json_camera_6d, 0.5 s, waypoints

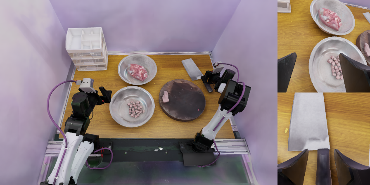R 491 -120 1118, -23 -58 78, 97 -19 14, 50. L -196 -6 830, 24 -69 68, 94 -1 -34, 86. Camera 965, 0 -50 -87
{"right": {"position": [0.491, -0.120, 1.118], "rotation": [-0.063, -0.791, -0.609, 0.971, -0.189, 0.145], "gripper": 0.050}, "left": {"position": [-0.196, -0.006, 0.830], "rotation": [-0.241, -0.725, -0.646, 0.941, -0.011, -0.339], "gripper": 0.086}}

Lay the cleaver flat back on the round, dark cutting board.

{"right": {"position": [0.494, -0.100, 1.149], "rotation": [-0.061, -0.781, -0.622, 0.979, -0.170, 0.117], "gripper": 0.050}, "left": {"position": [-0.196, -0.006, 0.830], "rotation": [-0.241, -0.724, -0.646, 0.940, -0.009, -0.340], "gripper": 0.086}}
